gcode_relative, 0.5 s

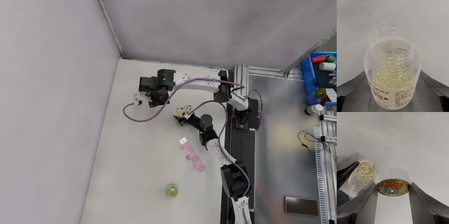R 454 -269 137, 18 7 -98, 39 -92 1, 39. L 366 -243 40, 87 -46 -19, -46 -89 7, 51. Camera 384 42 1044, 3 -27 -96, -99 -14 0

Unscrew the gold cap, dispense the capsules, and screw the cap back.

T1 G91 G1 X-21.8 Y9.0 Z-4.1 A-1.3 B5.4 C-0.5 S0.0
T2 G91 G1 X12.5 Y-8.9 Z-17.4 A0.4 B-2.7 C-0.7 S10.3
